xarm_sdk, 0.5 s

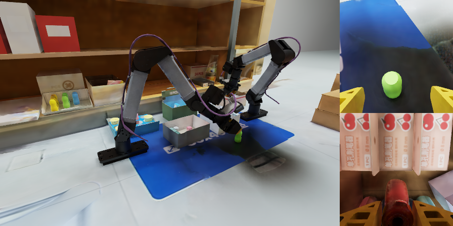R 208 -394 83, 25 0 -97, 4 -100 1, 25. L -153 -66 85, -29 -79 -54, -94 34 1, 59. Camera -624 524 449, 81 -44 -39, -48 -88 0
right.set_servo_cartesian([207.7, -394.4, 83.4, 179.5, -14.4, 2.2])
right.set_gripper_position(225)
left.set_servo_cartesian([-152.6, -65.9, 85.4, 179.3, -57.5, -109.4])
left.set_gripper_position(539)

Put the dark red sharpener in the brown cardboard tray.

right.set_servo_cartesian([206.0, -394.1, 74.1, 179.8, -13.3, 2.7])
right.set_gripper_position(206)
left.set_servo_cartesian([-152.8, -65.8, 83.0, 179.3, -57.3, -109.6])
left.set_gripper_position(530)
